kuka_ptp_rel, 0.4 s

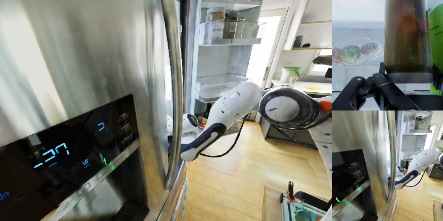R joints -22 35 17 -107 -33 199 13, 806 0 110, 83 15 -54, -18 98 0, 63. Camera 322 455 607, 52 -74 -43, -82 -57 -3

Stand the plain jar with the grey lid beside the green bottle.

PTP_REL {A1 0.94, A2 -0.18, A3 -1.04, A4 -0.10, A5 0.32, A6 0.26, A7 0.16}
GRIP(75.3)
